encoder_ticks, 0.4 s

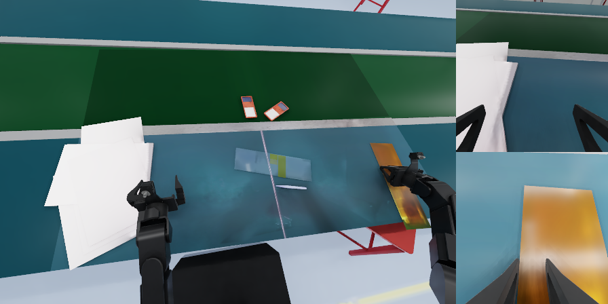R joints -15 46 -19 -42 -22 38 29, 423 -661 15, 70 -10 -71, -9 -99 6, 31. L joints -3 -4 2 104 5 1 -32, 450 233 81, 93 2 -36, 3 -100 2, 99. Camera 272 111 647, 41 -17 -90, -15 -98 12
1877,2567,1827,1574,1792,2476,2375,31,2010,2006,2068,3232,2107,2060,1680,99

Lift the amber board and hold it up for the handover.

1939,2591,1800,1591,1776,2496,2361,30,2010,2006,2068,3232,2107,2060,1680,99
